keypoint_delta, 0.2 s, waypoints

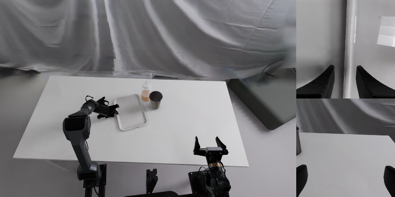R 314 836 290, 0 21 98, 100 -1 0, 99. L -211 1006 525, 45 86 23, 82 -50 26, 28. Camera 1033, 1 84 54, 100 -1 0

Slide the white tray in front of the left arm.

L506509499495504497502498500
